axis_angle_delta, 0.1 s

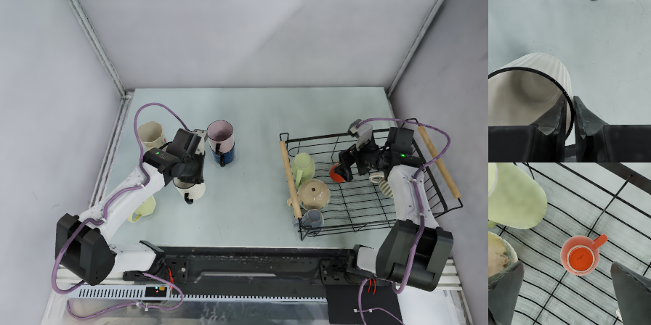R 314 -292 146, 60 51 -62, 64 -77 -2, 85. L 256 171 138, 47 -18 -86, -19 -98 10, 5. Camera -174 -3 966, 51 4 -86, 2 -100 -3

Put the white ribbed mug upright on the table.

right position: 0.4 -0.5 -1.5; rotation: -0.29 -0.02 0.96 3.2
left position: 0.4 0.7 -0.4; rotation: 0.84 -0.34 -0.42 4.7; gripper: 0.1
